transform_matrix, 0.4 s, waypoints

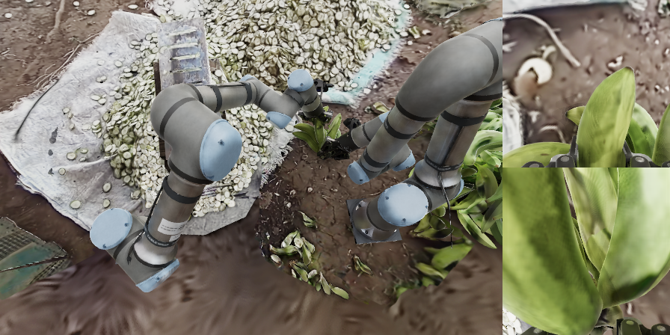R 285 -294 53, 4 57 -82, -38 -75 -54, 29. L 413 -294 103, 3 -42 -91, -43 -82 37, 37. Camera -164 28 1032, 39 -2 -92, -8 -100 -1
right matrix: 0.924 -0.380 0.037 0.285 -0.331 -0.751 0.571 -0.294 -0.189 -0.540 -0.820 0.053; gripper: 0.029
left matrix: 0.903 -0.428 0.033 0.413 -0.376 -0.824 -0.423 -0.294 0.208 0.370 -0.905 0.103; gripper: 0.037

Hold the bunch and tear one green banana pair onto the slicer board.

right matrix: 0.925 -0.378 0.040 0.285 -0.332 -0.751 0.571 -0.294 -0.186 -0.541 -0.820 0.053; gripper: 0.000
left matrix: 0.876 -0.427 0.224 0.401 -0.301 -0.847 -0.439 -0.280 0.377 0.317 -0.870 0.126; gripper: 0.000
